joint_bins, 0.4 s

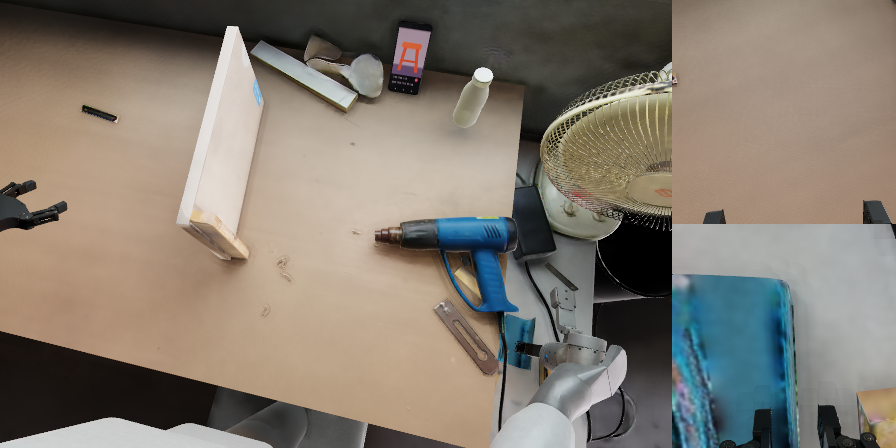R joints 18 32 10 -31 -21 42 44, 315 -550 28, 8 0 -100, -4 -100 0, 25. L joints 29 31 -46 -110 -12 39 -58, 364 446 364, 76 -27 -59, -34 -94 -1, 72. Camera 205 -160 1057, 30 10 -95, 21 -98 -4

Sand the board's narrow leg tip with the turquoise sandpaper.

129 128 128 130 128 128 128 86 128 128 128 128 128 128 128 255
